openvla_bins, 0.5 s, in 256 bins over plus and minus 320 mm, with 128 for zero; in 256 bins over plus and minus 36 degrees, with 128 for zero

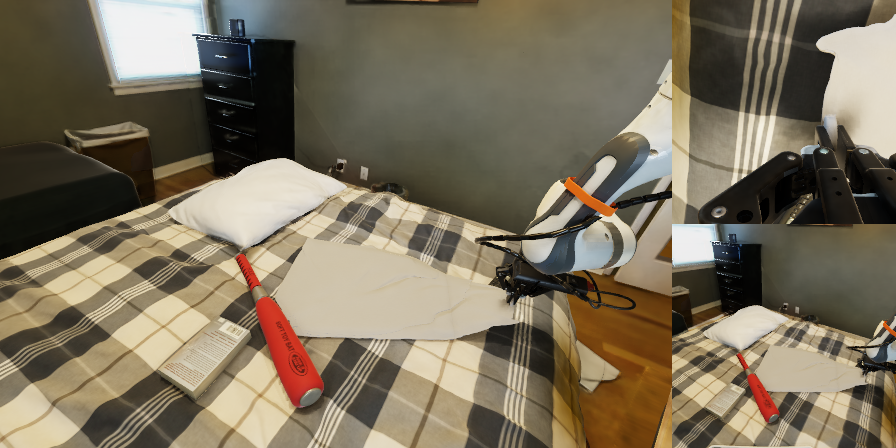R 455 193 815, -4 79 61, -94 -24 25, 9. Camera 648, 6 -85 -52

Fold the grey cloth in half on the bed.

104 90 112 147 105 138 0
